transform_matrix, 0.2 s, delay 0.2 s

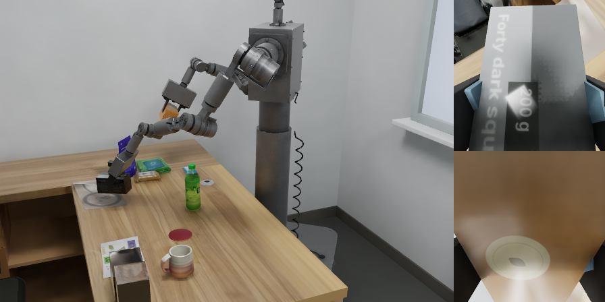R 574 -120 280, 43 22 -88, -77 -41 -48, 57. L 626 371 105, 52 5 -85, 9 -100 -1, 62. Base. Camera -388 1978 908, 28 -90 -34, -95 -30 0
right matrix: 0.465 -0.775 0.428 0.574 -0.885 -0.407 0.225 -0.120 0.000 -0.484 -0.875 0.280; gripper: 0.057
left matrix: 0.847 0.088 0.524 0.626 0.070 -0.996 0.054 0.371 0.527 -0.009 -0.850 0.105; gripper: 0.062
base: 0.000 0.000 0.000

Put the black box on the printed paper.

right matrix: 0.466 -0.774 0.428 0.574 -0.885 -0.408 0.225 -0.120 0.000 -0.484 -0.875 0.280; gripper: 0.051
left matrix: 0.794 -0.247 0.556 0.620 -0.199 -0.969 -0.146 0.254 0.575 0.005 -0.818 0.099; gripper: 0.055
